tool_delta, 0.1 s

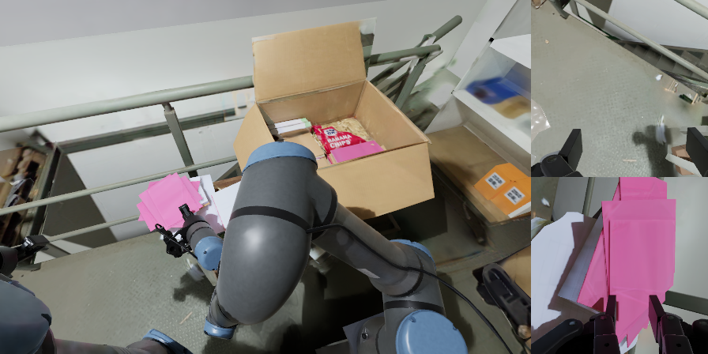R -280 767 418, -50 55 67, -33 -84 44, 30. L -631 651 216, -30 89 35, 64 -9 77, 88. Camera 842, 0 80 60, 100 0 0

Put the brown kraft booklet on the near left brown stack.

R501524454500500500502 L500500500500500500500
